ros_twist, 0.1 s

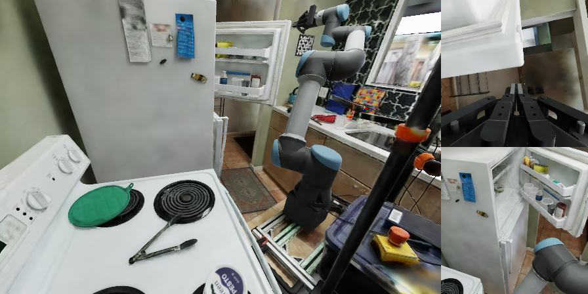R 620 -491 758, 99 0 -10, 10 -17 98, 1. Camera -249 710 531, 72 -54 -45, -57 -82 6

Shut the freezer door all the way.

twist: {linear: {x: 0.014, y: 0.056, z: 0.003}, angular: {x: 0.00, y: 0.02, z: 0.02}}
gripper: {position: 0.000}
